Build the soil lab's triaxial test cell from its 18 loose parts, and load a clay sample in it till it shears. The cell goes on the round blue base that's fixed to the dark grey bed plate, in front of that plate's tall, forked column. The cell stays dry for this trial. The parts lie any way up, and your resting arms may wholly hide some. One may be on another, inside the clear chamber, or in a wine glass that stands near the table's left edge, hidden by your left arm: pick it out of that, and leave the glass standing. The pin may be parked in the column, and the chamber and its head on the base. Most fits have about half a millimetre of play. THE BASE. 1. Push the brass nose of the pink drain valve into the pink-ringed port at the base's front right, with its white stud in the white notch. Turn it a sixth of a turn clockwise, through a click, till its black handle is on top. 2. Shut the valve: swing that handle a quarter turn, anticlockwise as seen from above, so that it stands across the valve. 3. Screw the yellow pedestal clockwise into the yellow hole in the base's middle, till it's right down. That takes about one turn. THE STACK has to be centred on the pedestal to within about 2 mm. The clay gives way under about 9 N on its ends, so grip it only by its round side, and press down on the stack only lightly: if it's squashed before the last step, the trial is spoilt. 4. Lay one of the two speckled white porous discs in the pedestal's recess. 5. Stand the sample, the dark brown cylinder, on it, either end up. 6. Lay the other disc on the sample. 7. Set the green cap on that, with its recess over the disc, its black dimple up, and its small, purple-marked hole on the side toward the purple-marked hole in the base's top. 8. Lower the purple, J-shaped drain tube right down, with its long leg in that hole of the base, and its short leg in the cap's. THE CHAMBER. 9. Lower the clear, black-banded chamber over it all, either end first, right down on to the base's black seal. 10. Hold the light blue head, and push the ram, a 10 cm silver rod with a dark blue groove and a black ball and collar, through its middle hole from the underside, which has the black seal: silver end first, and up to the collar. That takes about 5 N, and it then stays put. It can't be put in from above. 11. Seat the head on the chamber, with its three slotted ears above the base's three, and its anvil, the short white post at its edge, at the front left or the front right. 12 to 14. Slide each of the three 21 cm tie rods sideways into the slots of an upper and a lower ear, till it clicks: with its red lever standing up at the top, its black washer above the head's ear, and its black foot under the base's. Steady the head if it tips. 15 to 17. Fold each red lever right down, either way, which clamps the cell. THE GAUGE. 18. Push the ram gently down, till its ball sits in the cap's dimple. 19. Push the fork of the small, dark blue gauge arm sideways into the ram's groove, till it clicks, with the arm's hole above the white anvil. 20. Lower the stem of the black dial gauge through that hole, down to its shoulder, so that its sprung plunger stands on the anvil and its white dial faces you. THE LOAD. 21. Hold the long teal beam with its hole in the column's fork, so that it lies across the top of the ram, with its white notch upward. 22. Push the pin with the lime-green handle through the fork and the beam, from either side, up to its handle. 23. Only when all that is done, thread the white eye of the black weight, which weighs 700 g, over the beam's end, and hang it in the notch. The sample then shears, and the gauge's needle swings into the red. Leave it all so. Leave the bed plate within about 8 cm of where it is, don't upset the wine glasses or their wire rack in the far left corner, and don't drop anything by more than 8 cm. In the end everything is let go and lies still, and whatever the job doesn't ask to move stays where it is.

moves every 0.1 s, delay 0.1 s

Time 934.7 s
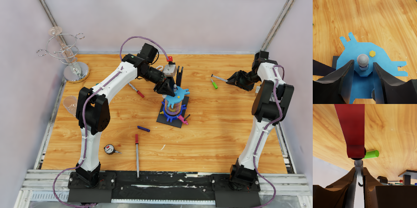C559 R591726412470590531467521408010 L520692378588539473471500404026

R482467479537457496491 L499503500
R481466480539458495491 L499502500
R482463482541458494491 L499502500
R482464482543459494491 L499503500
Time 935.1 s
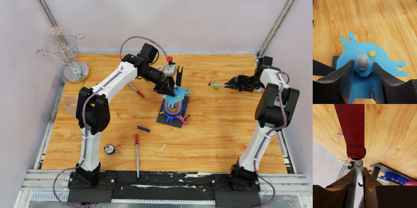C559 R586722404458582540502544410010 L520692378588539473471500404026

R482466481543459493491 L499503500
R482468481544460493491 L499503500
R482469480545461493491 L499502500
R480470480547461493491 L499502500
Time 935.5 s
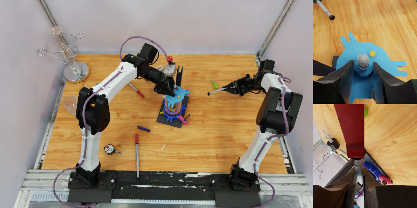C559 R581718398446570546532568434010 L520692378588539473471500404026

R479470480548462492491 L499502500
R479470481549463492491 L499502500
R479471481550464492491 L499503500
R478471482551465493491 L499503500
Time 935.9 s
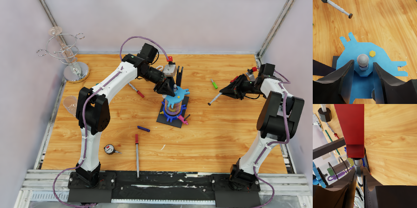C559 R576714391435558550552581475010 L520692378588539473471500404026

R477473481551465493491 L499502500
R476473481552466493491 L499502500
R475474481553467493491 L499503500
R473474481554468494491 L499502500
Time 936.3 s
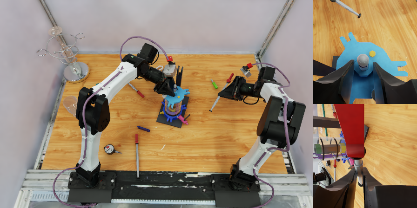C559 R571711385425544549559578521010 L520692378588539473471500404026

R472474481554469495491 L499503500
R472475483555470496491 L499502500
R471476483556471496491 L499502500
R469477484555473497491 L499502500
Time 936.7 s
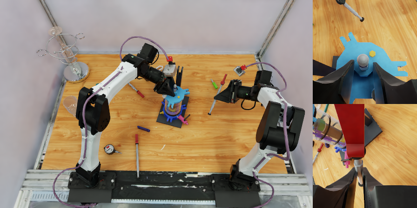C559 R565708381415531543553556564010 L520692378588539473471500404026

R468477485555474498491 L499502500
R467479490549478499491 L499503500
R468481494543481500491 L499502500
R470488502533488499491 L499502500
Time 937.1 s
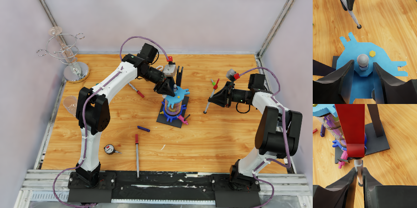C559 R556707377408520534539523589010 L520692378588539473471500404026

R473492510526493499491 L499502500
R476495515518496500491 L499503500
R478497520512498501491 L499502500
R483501522508499501491 L499502500
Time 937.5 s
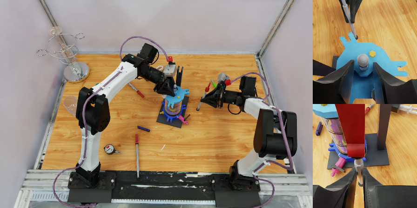C559 R548707380406516531533507594010 L520692378588539473471500404026

R486509521504499501491 L499502500
R489510513501498502491 L499502500
R491506506500497502491 L499502500
R494497504503497502491 L499502500
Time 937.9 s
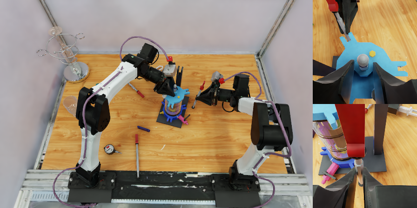C559 R544713383406516530532511594010 L520692378588539473471500404026

R496493504505497501491 L499502500
R497491504506497501491 L499502500
R497491504505497501491 L499502500
R497493502505497501491 L499502500
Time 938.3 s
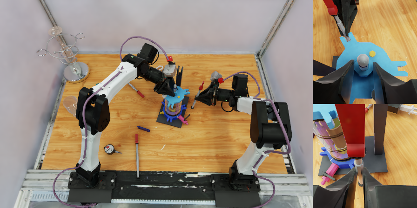C559 R544712384406516530532511594010 L520692378588539473471500404026

R497494501504497501491 L499502500
R497495500504498501491 L499502500
R498495500504498501491 L499502500
R498495500503498501491 L499502500
